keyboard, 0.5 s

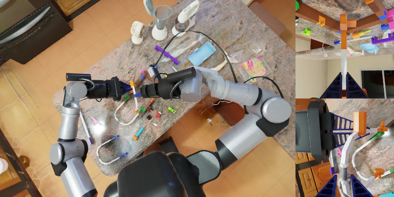R -49 714 138, -75 66 4, 66 74 14, 21. L -86 793 193, 77 62 16, -20 -1 98, 8. Camera 960, 0 99 17, 100 0 0

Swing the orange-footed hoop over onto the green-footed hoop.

R> a8 f8 x1 L> x8
